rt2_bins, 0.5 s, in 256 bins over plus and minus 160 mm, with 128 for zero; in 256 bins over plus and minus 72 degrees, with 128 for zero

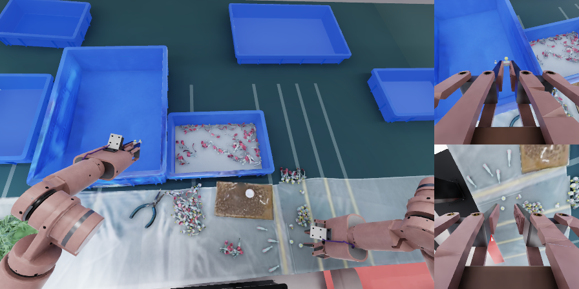R 402 -195 101, 4 7 -100, 95 -31 1, 26. L 671 286 167, 62 -15 -77, -25 -97 -1, 10. Camera 388 105 755, 43 -8 -90, -6 -100 6

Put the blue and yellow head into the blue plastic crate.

0 121 118 89 123 130 125 173 176 160 47 128 130 137 255
